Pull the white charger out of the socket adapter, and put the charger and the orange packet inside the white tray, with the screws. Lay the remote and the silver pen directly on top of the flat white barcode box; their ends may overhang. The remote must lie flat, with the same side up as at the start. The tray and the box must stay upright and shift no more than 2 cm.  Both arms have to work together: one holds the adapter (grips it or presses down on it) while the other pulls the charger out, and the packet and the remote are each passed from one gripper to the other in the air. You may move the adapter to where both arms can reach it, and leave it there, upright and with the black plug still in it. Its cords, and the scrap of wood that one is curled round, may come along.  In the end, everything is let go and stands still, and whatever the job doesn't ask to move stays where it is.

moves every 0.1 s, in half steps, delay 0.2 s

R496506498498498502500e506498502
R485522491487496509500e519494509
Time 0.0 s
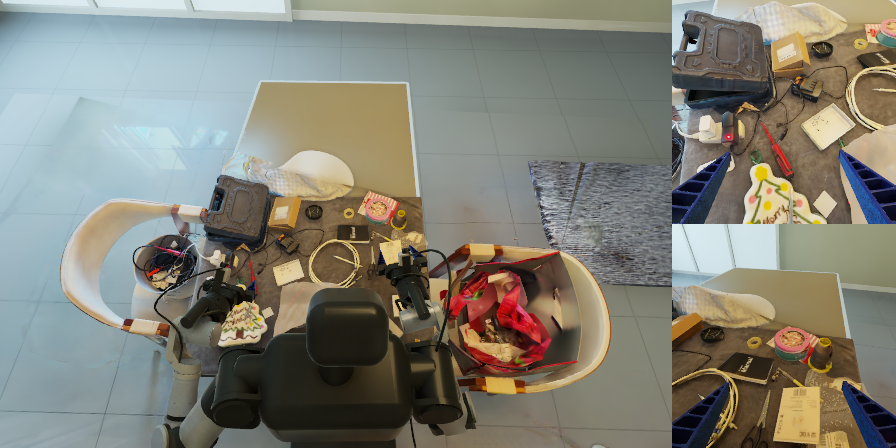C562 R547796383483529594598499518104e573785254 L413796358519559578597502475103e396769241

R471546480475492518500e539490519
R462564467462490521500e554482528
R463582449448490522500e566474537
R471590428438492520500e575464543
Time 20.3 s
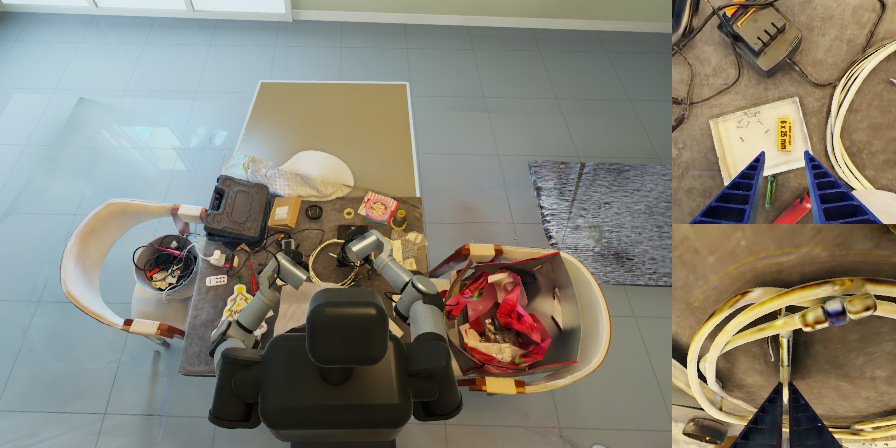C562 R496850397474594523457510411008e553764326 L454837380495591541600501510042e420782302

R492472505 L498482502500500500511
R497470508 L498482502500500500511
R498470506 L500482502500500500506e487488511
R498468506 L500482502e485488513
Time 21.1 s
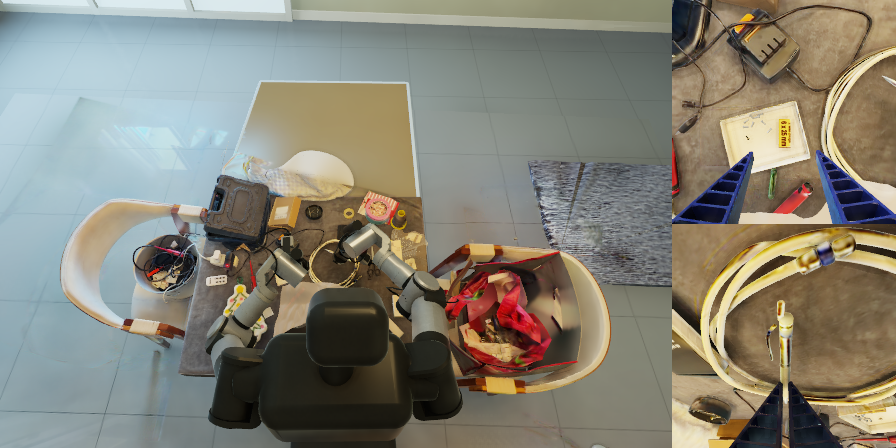C562 R494841397474594523456510411008e554761328 L454830380496591542600500510063e417779304

R498476504 L500488502
R498482504 L500494502e485488509
R498484504 Le483486509
R498482504
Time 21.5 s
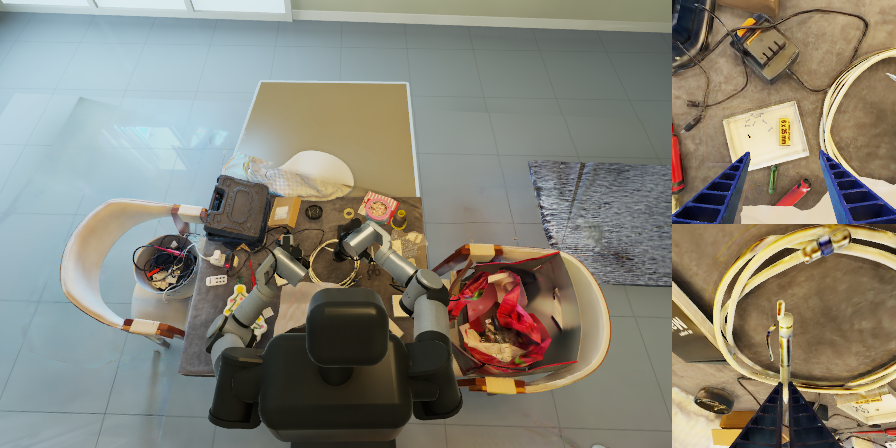C562 R494837397474594523457510410008e556759329 L454828380496591541600500510067e417779305

R498484504
R498488504
R498492504
R498494504
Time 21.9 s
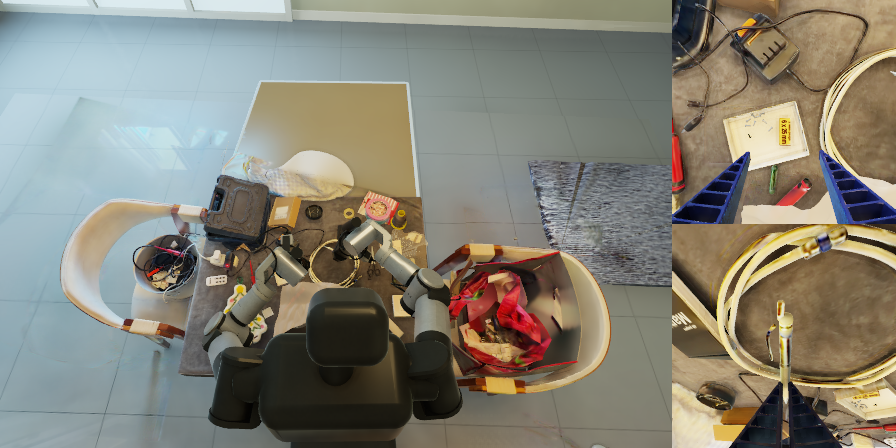C562 R494836397474594523457510410008e557758330 L454828380496591542600501510067e415777306

R498494504
R498494504
R498496502
hold
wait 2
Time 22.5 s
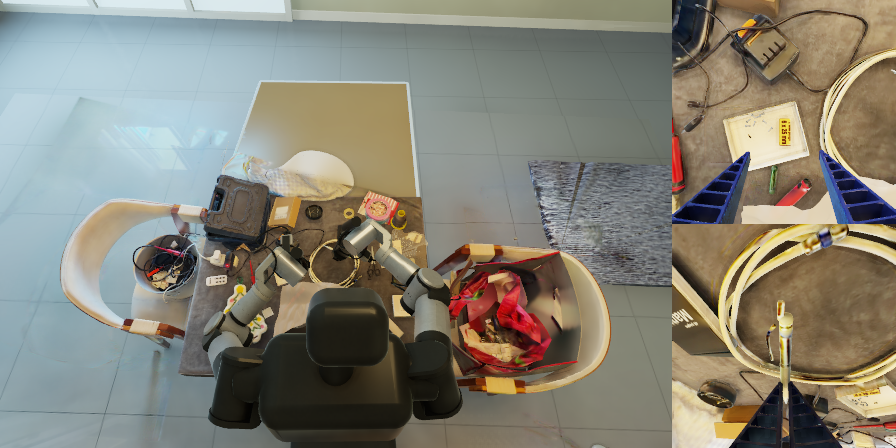C562 R493835398474594524457510411008e558758330 L454828380496591542600500510067e415777306

hold
R513488491500488500494
R525476480500478500494
R536472472500472500494
R537472464500466502494
R539476465500466500494
R540482467500468500494
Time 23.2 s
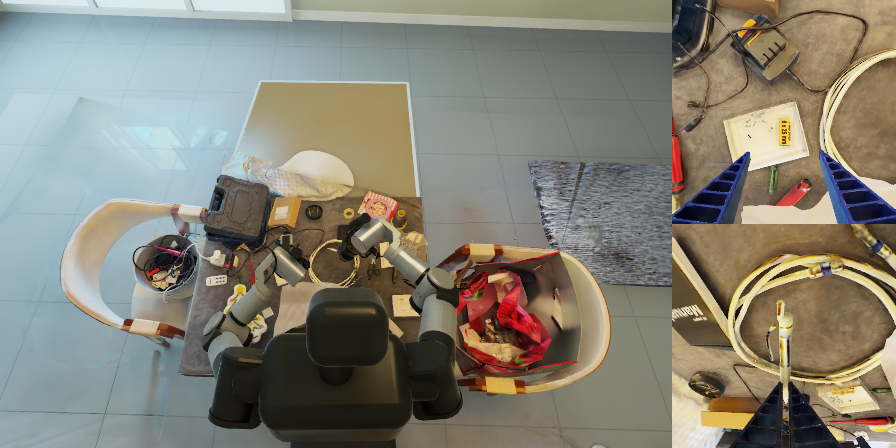C562 R498830393470593519473511404008e565756329 L454828380496591542600500510067e415777306

R539488465498468500494
R545494465498468500494
R543500463500468500494
R545502463500470500494
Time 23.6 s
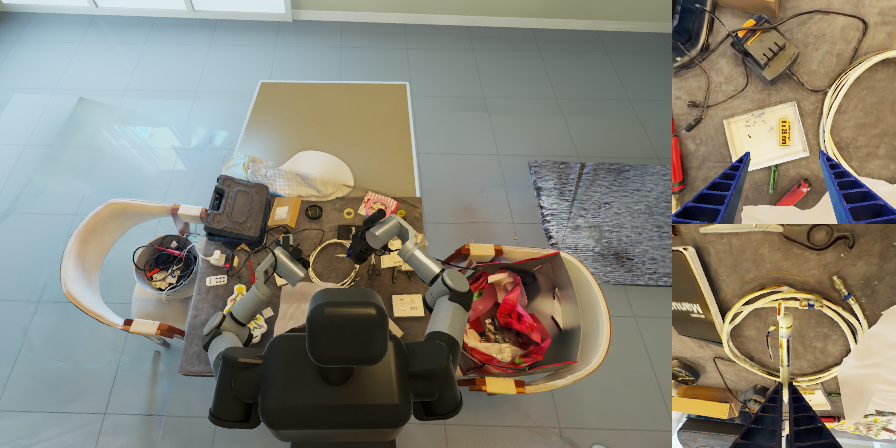C562 R507826386466593511497510401008e573754327 L454828380496591542600500510067e415777306

R543504461500470500494
R543502463500470500494
R543504461498470500494
R543504463498470500494
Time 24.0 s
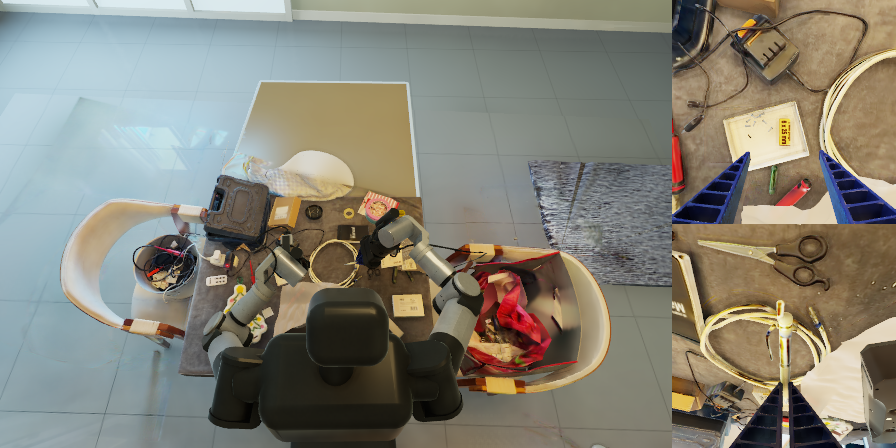C562 R516825379464593503520511403008e580753325 L454828380496591542600500510067e415777306

R545506463498468500494
R547504465500470500494
R548506467500470500494
R547506465500470500494
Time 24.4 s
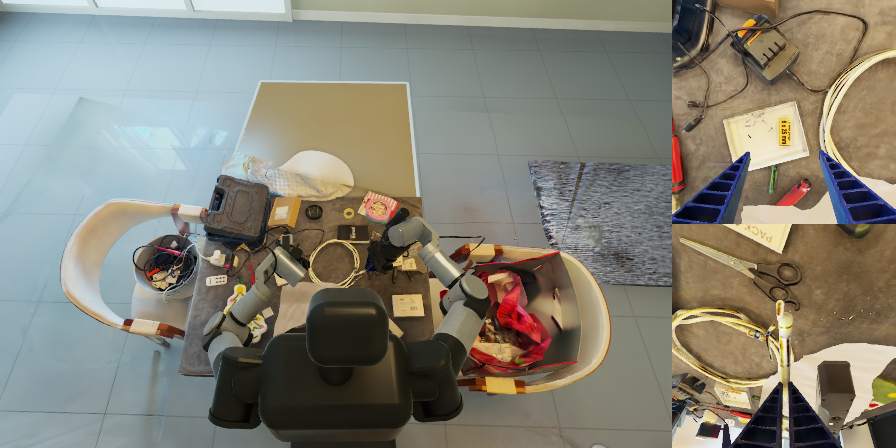C562 R525826372465593494543511410008e584752323 L454828380496591542600500510067e415777306

R545506465498470500494
R547506465498470498494
R546508467498470498494
R549510465498470500494
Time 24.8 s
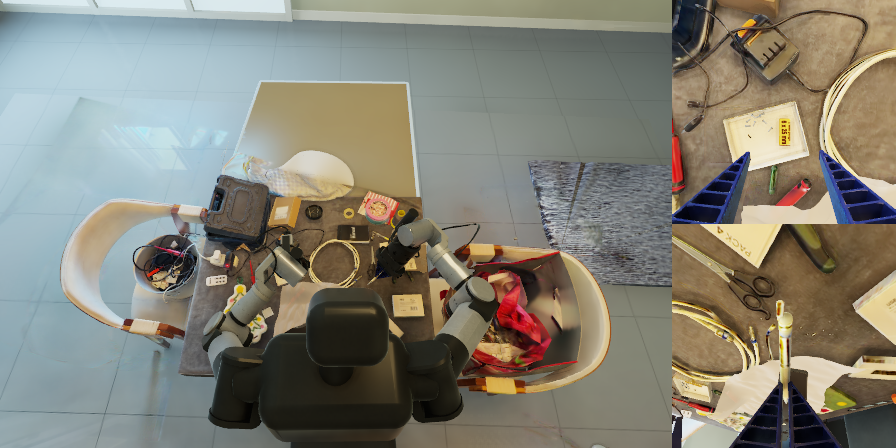C562 R534826365467593487562511423008e588751321 L454828380496591542600500510067e415777306

R549510465498470500494
R550510467500470500494
R548508467500470500494
R549510465498470498494
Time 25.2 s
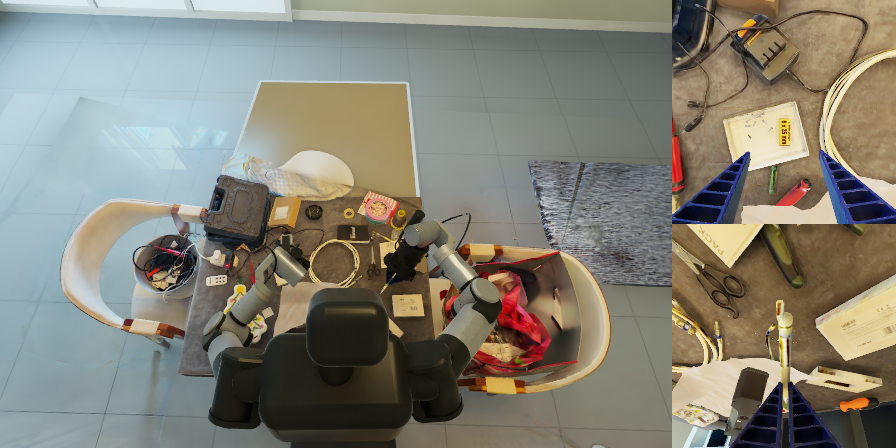C562 R544827359471594480579511439008e591750319 L454828380496591542600500510067e415777306

R547510465498468500494
R548510467498468500494
R550508467498470498494
R548508467498470498494
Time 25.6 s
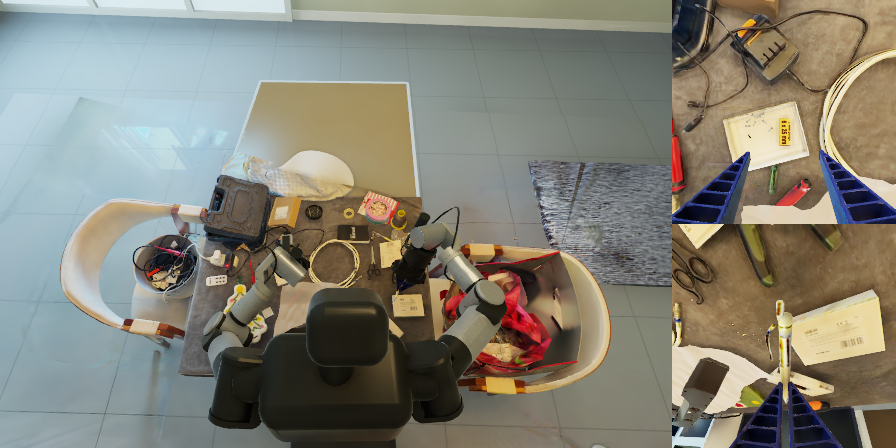C562 R554828353476593473591511459008e593749318 L454828380496591542600500510067e415777306

R544508467500472500494e519480491
R538508473500476500494e517480493
R533506480500480498494
R515504489500488500494
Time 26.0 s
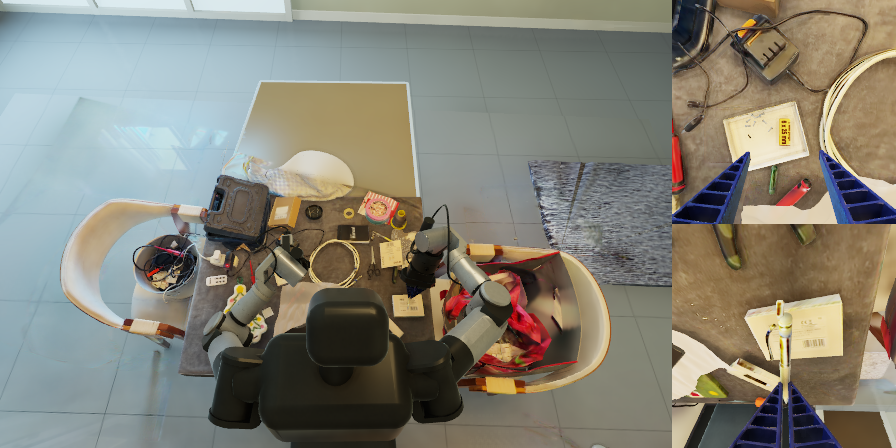C562 R563829346483593469597511479008e597746316 L454828380496591542600500510067e415777306

R515504489498490500494
R517506487498490500494
R519506487498492498494
R517504487500492498494e506486498
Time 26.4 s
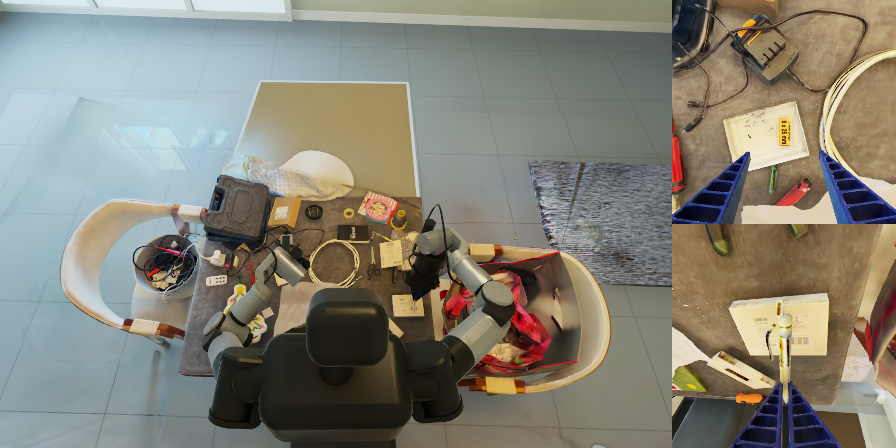C562 R567830344486593468599511488008e598745315 L454828380496591542600500510067e415777306

R513504487500490500494e508484501
R513502491500490500494
R511504493500492500494
R508502495
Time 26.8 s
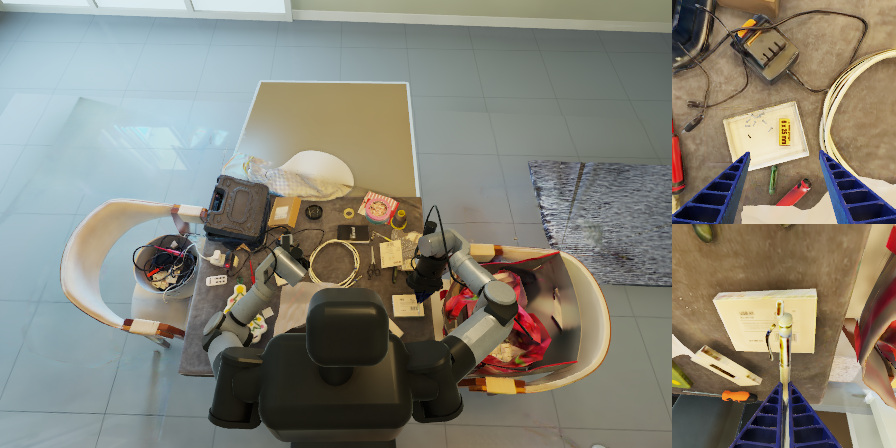C562 R570830342488594467599510494008e599743314 L454828380496591542600500510067e415777306

R504502496
R502504498
R500504498
R500504498
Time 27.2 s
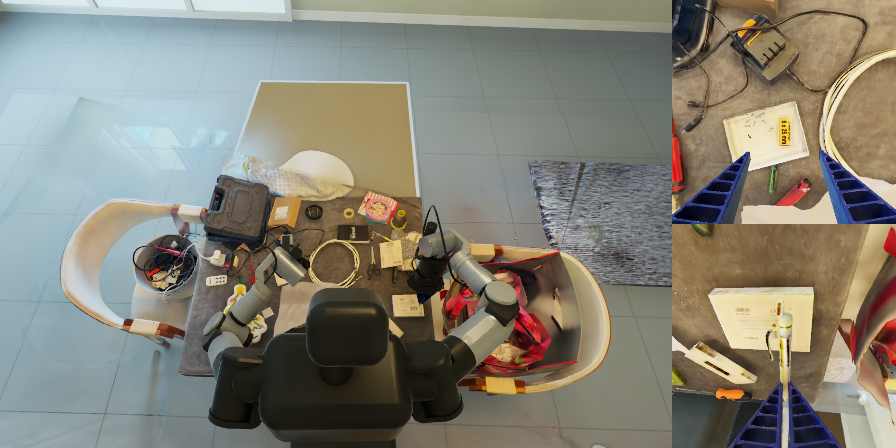C562 R571830342489594466599510497008e600742314 L454828380496591542600500510067e415777306

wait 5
L491498507500496500500e500500500
L466494524502484498500e498496504
L429488547504468496500e495492508
L391482563504454494500e493490510
L365478565505444490500e491486513
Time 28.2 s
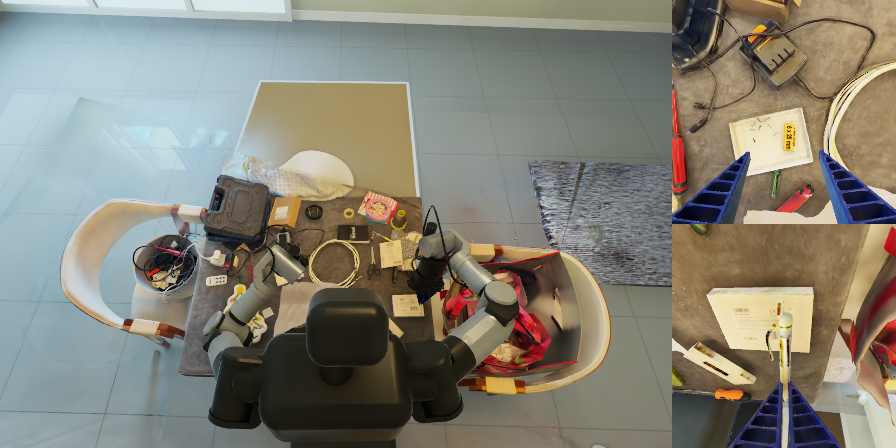C562 R571831342489594466599510497008e600742314 L449827384494590542599499517067e415777307

L346478557505436486500e489484513
L333484542503430484500e489484513
L334492522501428480500e489484513
L345502503502430476500e487484511
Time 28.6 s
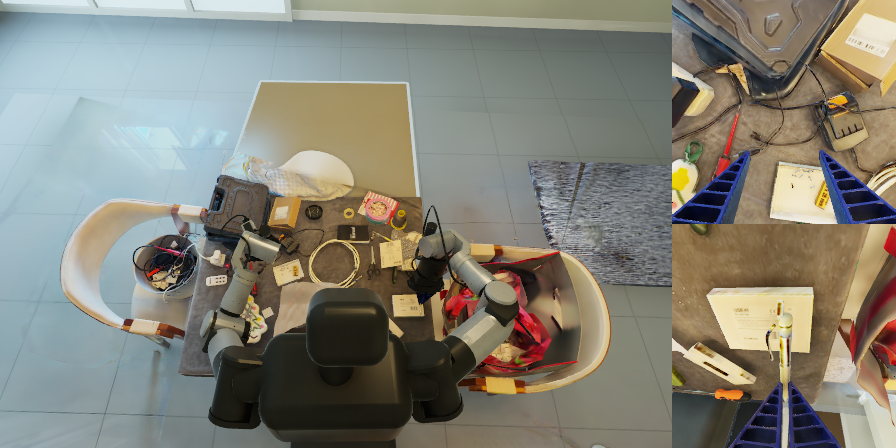C562 R571831342489594466599510497008e600742314 L422823396484590541583490555067e413774310

L360512488500432474500e487484509
L383522476498438474500e489484509
L412526470498448474500e489488507
L436528467498458476500e492490505
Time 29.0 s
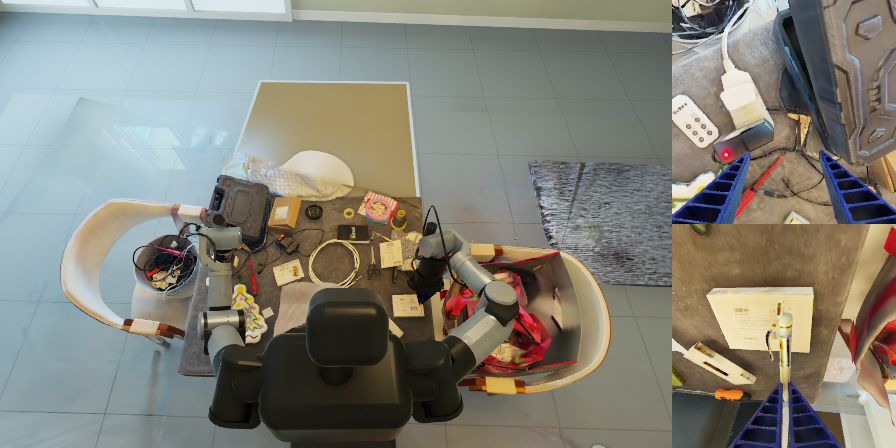C562 R571831342489594466599510497008e600742314 L392823396481593532544479587067e411771312

L456524475497468482500e494492504
L477516484499482488500e496494504
L492506493498492496500e500498502
L498502496
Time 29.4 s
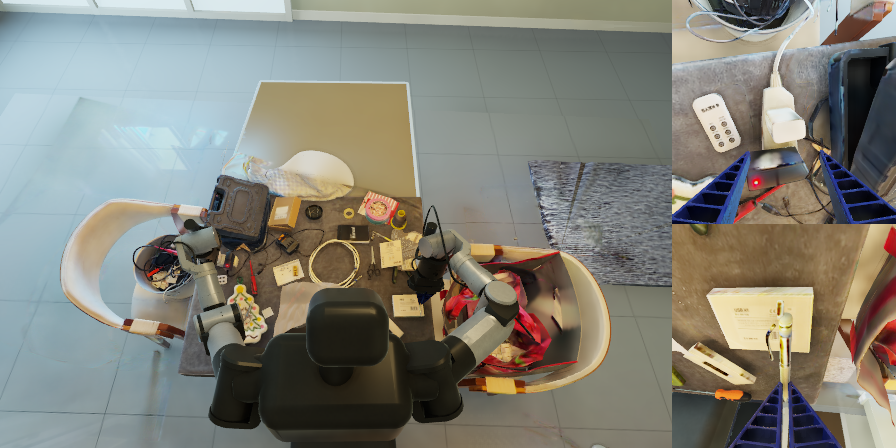C562 R571831342489594466599510497008e600742314 L380828391487595527516475596067e409769313

hold
L498502498
L498502498
hold
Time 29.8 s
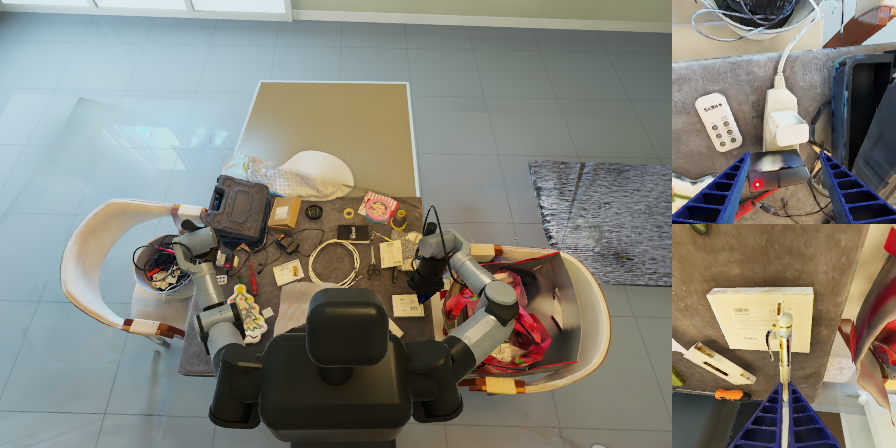C562 R571831342489594466599510497008e600742314 L379828391488596526513475596067e409768313

hold
R500512500 L498514502
R500522500 L496528506
R502528498 L498532506
R502528500 L497532508
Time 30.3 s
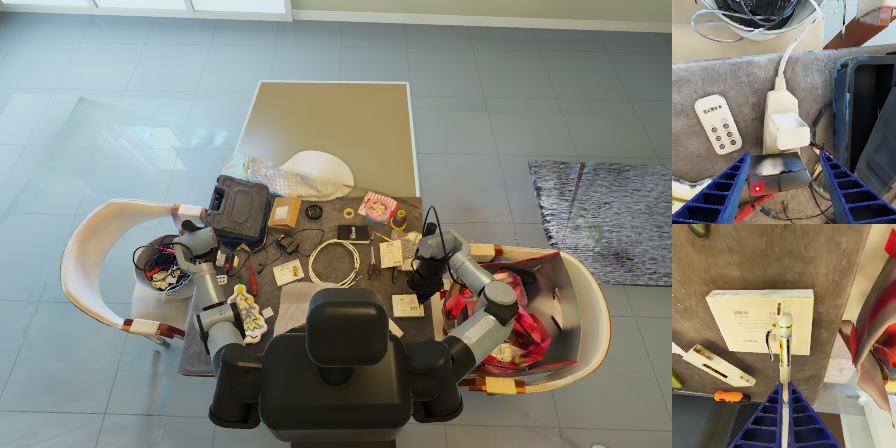C562 R571832342489594467599510497008e599743314 L379830391487596526513476596067e409768314

R500528500 L495532508
R500528500 L495532508
R502528500 L495532508
R502528500 L497532508
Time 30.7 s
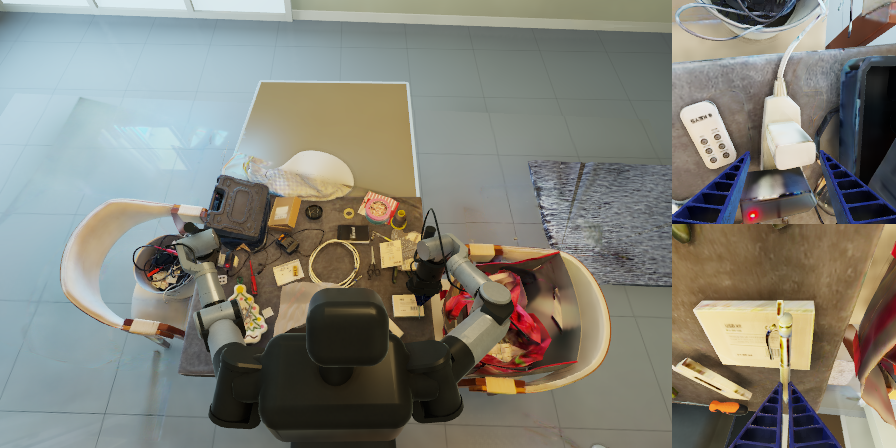C562 R571838342489594467599510497008e597746315 L378837393487596526513476596067e410766315

R500526500 L496532506
R500526500 L496532506
R502518500 L496528506
R502510498 L498522504
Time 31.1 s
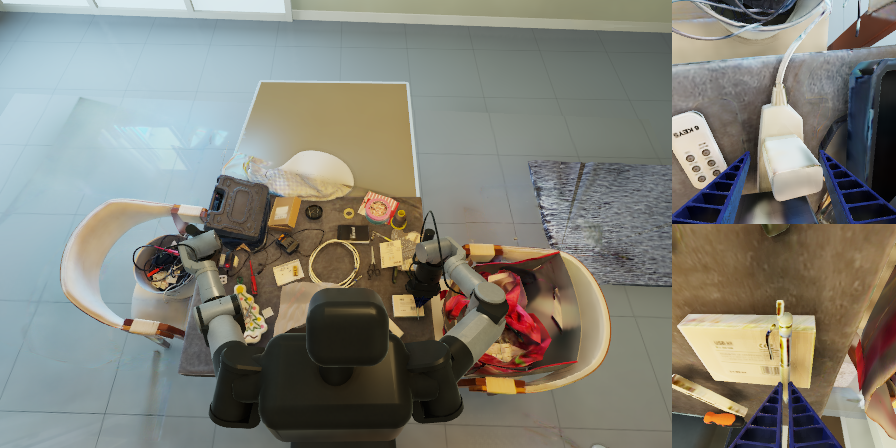C562 R571844342489594466599510497008e595749315 L377843395487596526513475596067e410763319

R500502500500500500514 L500510500500500498460e500494504
R500500500500500500514 L502504498500500498460e500506496
R500500500500500500511 L500500500502500500460
L502500500502500500460
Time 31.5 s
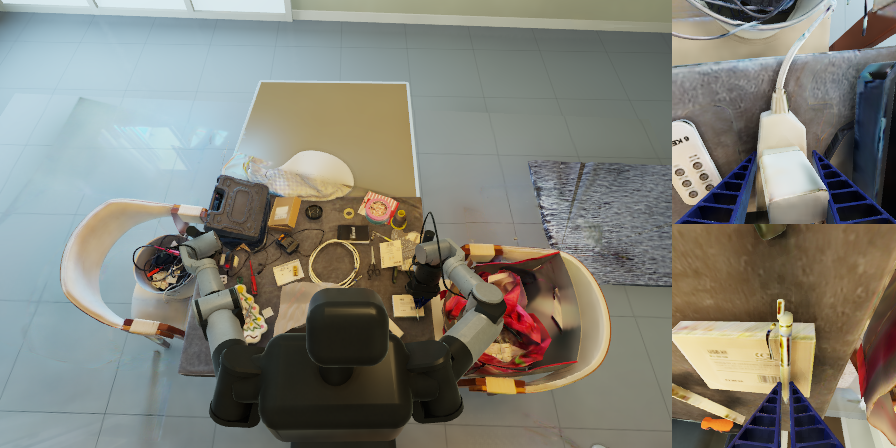C562 R571846342489594466599510497014e595750316 L376846395488596526513476596049e410759322

L502502500500500500460
L502502500500500500460
hold
R500486500
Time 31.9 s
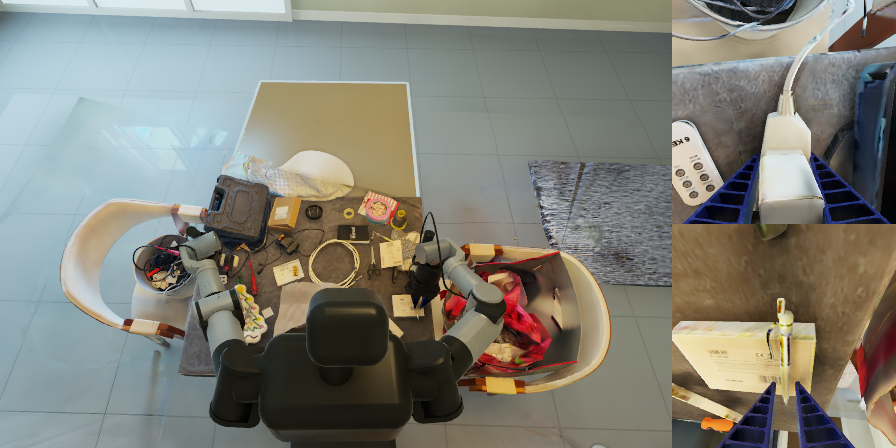C562 R571846342489594466599510497020e595750315 L376846395487596527513475596045e410760321

R500472500
R494466504506496500506
R485468509512492503506
R477474510518488505500 L502488498
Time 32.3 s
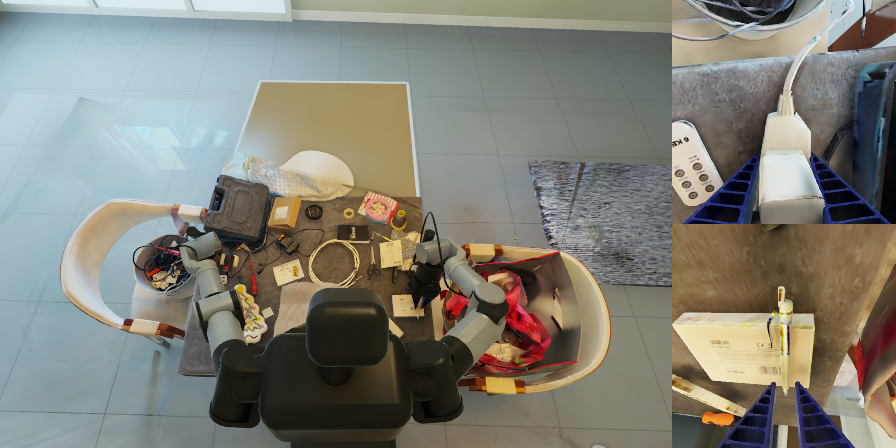C562 R571843341489594467599510498021e596749315 L376846396487595527514475596045e410761320

R475478508522486506500 L502474494
R472478506524484506507 L498462500
R472478506524484506507 L498458504
R472478506522484506500 L502460500
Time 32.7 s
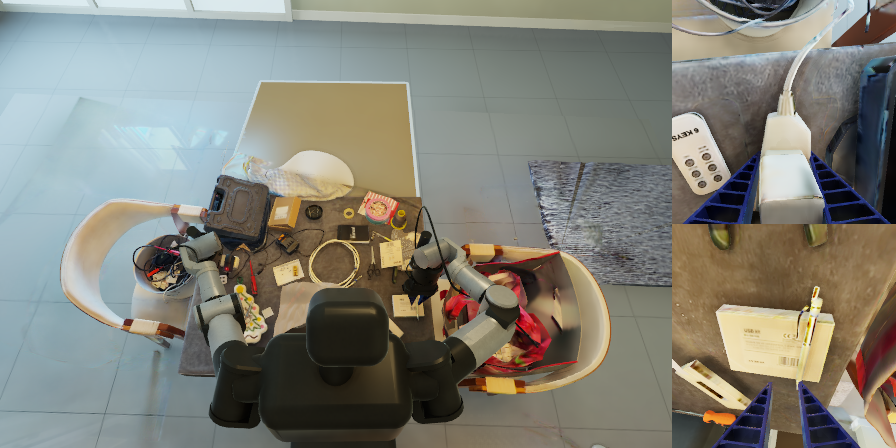C562 R567838344489597478599513508027e602744311 L377844394488596525513476596045e410763318

R472478506522484506500 L502460500
R471478508524484508508 L502460498504498500490
R474478506524484508508 L504462498
R474480506522486506500 L508464495504496500490
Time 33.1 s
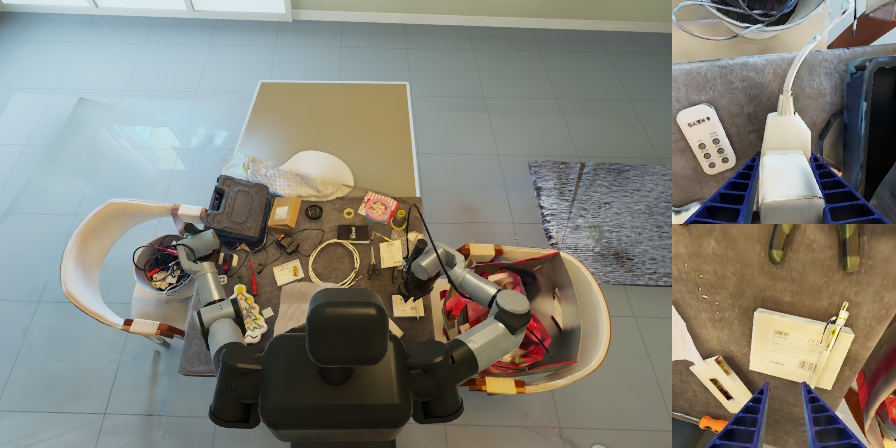C562 R561833345486599493596515522034e606740307 L378837393488596526513476596045e410767315

R472478506522486506500 L510464495506494502490
R472478506522486506507 L511466493506496502490
R474478506522484506507 L509466491506496502490
R472478506522484506500 L511466491506494502490
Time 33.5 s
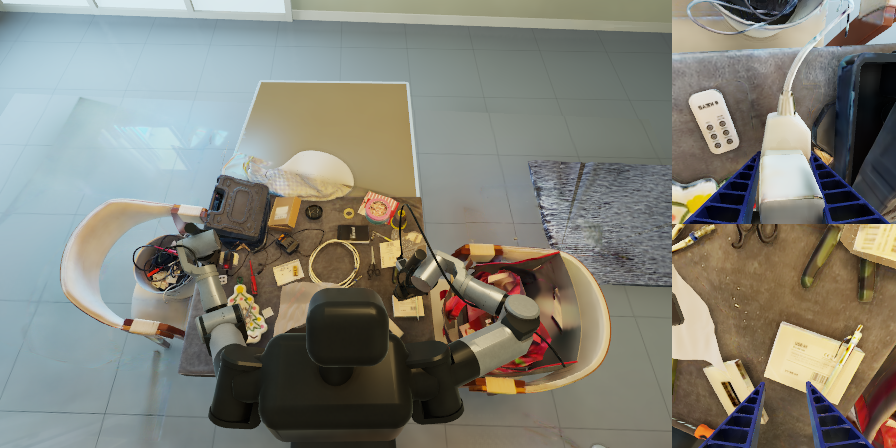C562 R556829347482598508593514535041e610737302 L380831391487595527510474596045e411770312

R474478506524486506500 L511466491506494502490
R472478504524486508508 L511466491506494502490
R472478502522484506508 L511466491506494502490
R472478504522484506500 L513468491506496502490
